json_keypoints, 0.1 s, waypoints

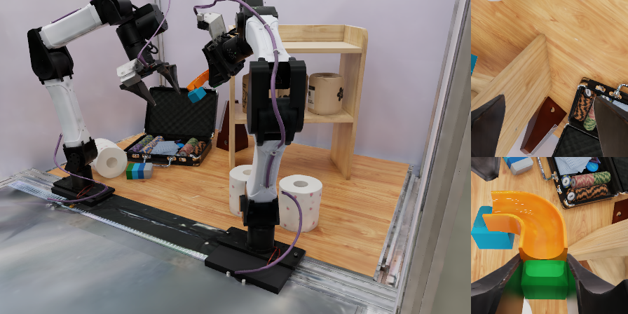R 175 -76 368, 15 88 -45, 94 1 33, 33. L 107 45 317, 6 -42 -90, -40 82 -41, 75. Camera -668 -616 553, 80 45 -38, 49 -87 0
{"right": {"points": [157.2, -181.6, 422.3, 150.3, -76.5, 359.0, 200.1, -75.9, 376.5]}, "left": {"points": [100.4, 96.2, 425.3, 88.1, 84.2, 297.5, 126.0, 6.5, 336.3]}}

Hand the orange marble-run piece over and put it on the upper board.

{"right": {"points": [162.6, -211.4, 461.1, 208.4, -106.0, 425.0, 226.0, -113.7, 430.5]}, "left": {"points": [120.5, 121.9, 388.3, 85.9, 110.6, 262.8, 160.7, 44.4, 291.0]}}
